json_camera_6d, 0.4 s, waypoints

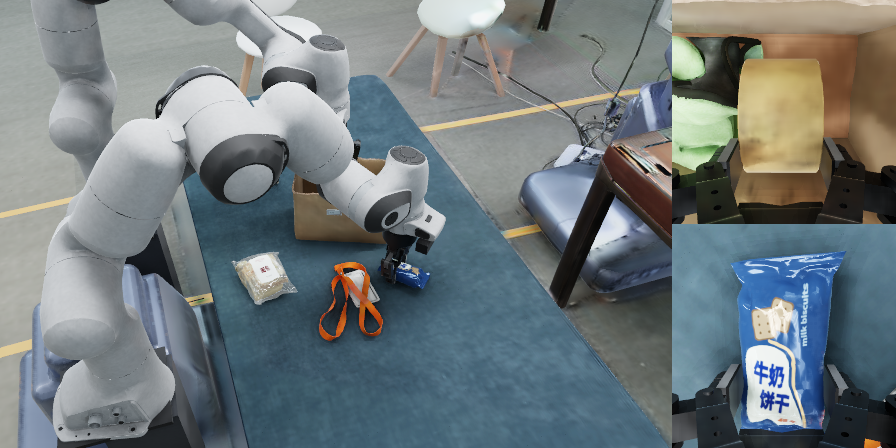R 137 103 1319, 0 71 70, -47 62 -63, 51. L -10 -122 1366, 2 72 69, -100 -2 6, 49. Camera 1020, 0 -71 -70
{"right": {"position": [0.137, 0.103, 1.319], "rotation": [0.882, 0.328, -0.338, -0.471, 0.621, -0.626], "gripper": 0.051}, "left": {"position": [-0.010, -0.122, 1.366], "rotation": [-0.053, 0.694, -0.718, -0.998, -0.019, 0.056], "gripper": 0.049}}

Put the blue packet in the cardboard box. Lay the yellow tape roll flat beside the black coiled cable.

{"right": {"position": [0.137, 0.103, 1.319], "rotation": [0.883, 0.327, -0.338, -0.470, 0.622, -0.626], "gripper": 0.051}, "left": {"position": [-0.024, -0.210, 1.288], "rotation": [0.082, 0.606, -0.791, -0.993, -0.015, -0.115], "gripper": 0.009}}
